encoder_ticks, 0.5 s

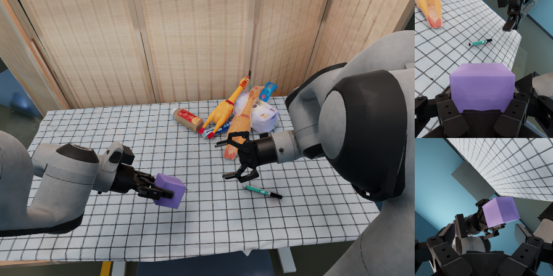R joints 31 3 -42 -148 76 93 -63, 389 -82 225, -1 98 -20, -69 -16 -70, 85. L joints -1 -15 0 -161 -69 121 57, 339 86 181, 2 -80 -60, -78 -38 49, 66. Camera -49 -26 826, 66 -3 -75, -8 -100 -3
2403,2087,1574,362,2908,3105,1334,85,2039,1875,2048,211,1264,3423,2700,66

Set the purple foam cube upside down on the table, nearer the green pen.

2397,2222,1595,390,3014,2973,1183,85,2061,2104,2092,335,1138,3192,2881,26
